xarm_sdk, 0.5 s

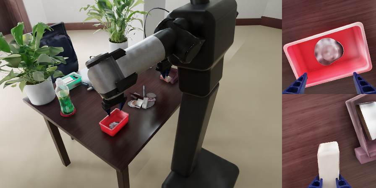R 241 -189 76, 0 -10 -99, -25 -96 10, 18. L 261 291 111, 17 -4 -98, -25 -97 0, 67. Camera -315 841 843, 47 -63 -62, -81 -59 0
right.set_servo_cartesian([241.2, -189.2, 75.7, 174.2, -1.4, -14.5])
right.set_gripper_position(150)
left.set_servo_cartesian([261.1, 291.4, 111.3, -179.7, -10.0, -14.4])
left.set_gripper_position(547)

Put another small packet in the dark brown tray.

right.set_servo_cartesian([268.6, -298.9, 83.8, 170.7, -0.3, 0.8])
right.set_gripper_position(31)
left.set_servo_cartesian([261.1, 291.7, 111.1, -179.8, -10.1, -14.4])
left.set_gripper_position(546)
